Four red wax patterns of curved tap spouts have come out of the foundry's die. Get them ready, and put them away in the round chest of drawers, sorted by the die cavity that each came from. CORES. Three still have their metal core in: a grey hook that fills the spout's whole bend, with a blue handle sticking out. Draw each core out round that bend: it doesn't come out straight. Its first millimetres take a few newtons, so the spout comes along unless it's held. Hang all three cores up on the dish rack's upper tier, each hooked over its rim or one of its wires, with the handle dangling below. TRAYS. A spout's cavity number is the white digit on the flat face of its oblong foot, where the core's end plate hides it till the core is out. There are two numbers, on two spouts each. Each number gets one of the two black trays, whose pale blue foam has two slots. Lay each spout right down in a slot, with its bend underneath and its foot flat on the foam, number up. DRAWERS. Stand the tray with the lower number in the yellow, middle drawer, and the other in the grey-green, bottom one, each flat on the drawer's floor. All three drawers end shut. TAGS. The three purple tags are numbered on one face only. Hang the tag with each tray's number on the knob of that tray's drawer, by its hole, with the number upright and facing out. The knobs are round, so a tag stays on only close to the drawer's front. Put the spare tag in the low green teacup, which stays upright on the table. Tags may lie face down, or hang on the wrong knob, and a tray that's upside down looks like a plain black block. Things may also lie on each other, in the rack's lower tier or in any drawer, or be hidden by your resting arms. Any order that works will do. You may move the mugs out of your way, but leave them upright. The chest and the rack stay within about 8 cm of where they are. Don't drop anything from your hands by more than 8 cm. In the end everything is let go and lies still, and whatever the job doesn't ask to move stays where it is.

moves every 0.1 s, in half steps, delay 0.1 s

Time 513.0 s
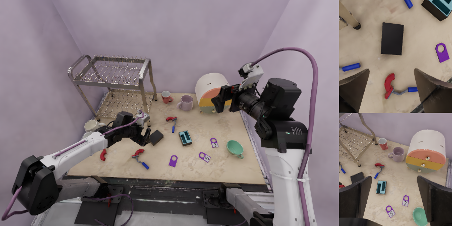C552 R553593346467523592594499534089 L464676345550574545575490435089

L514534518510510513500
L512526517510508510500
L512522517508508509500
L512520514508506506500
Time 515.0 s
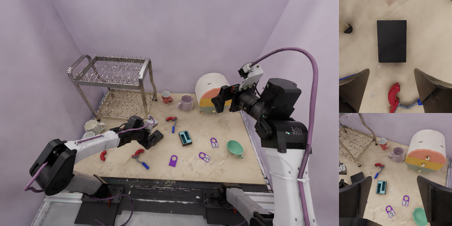C552 R553594346467523592594499534089 L467687347545577544570500429089

hold
L505512504
L510522510501496498500
L513528512
L515528514501496496500
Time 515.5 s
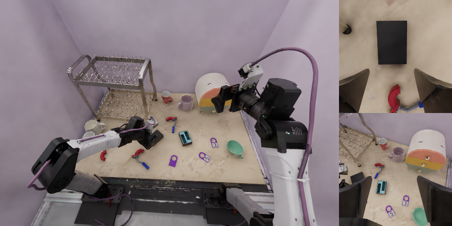C552 R553594346467523592594499534089 L467689348545578544570500429089

L517518518502496494500
L517512520502496494500
L517512520502496494500
L517510518502496494500
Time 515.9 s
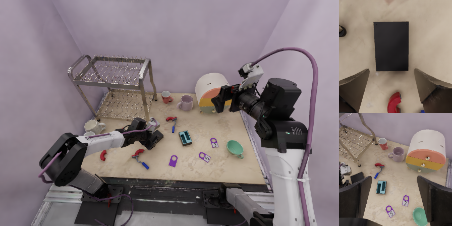C552 R553594346467523592594499534089 L469694349544578544570501429089

L516502515502496494500
L516500515502496494500
L515500514501496496500
L514502515501496496500
